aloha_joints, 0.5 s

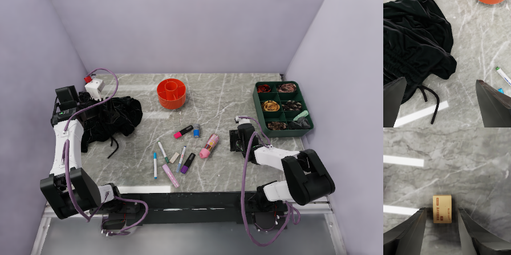R joints 19 79 22 11 9 8, 283 -225 22, 70 9 -71, 13 -99 0, 41. L joints 18 73 62 -35 33 20, 332 335 217, 73 -33 -60, -32 -94 12, 86. Camera -175 11 956, 50 -2 -86, -1 -100 2
[0.317, 1.268, 1.085, -0.617, 0.584, 0.355, 1.00, 0.323, 1.370, 0.378, 0.195, 0.154, 0.139, 0.48]

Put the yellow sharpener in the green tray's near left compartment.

[0.317, 1.268, 1.085, -0.617, 0.584, 0.355, 1.00, 0.324, 1.332, 0.402, 0.135, 0.157, 0.139, 0.00]
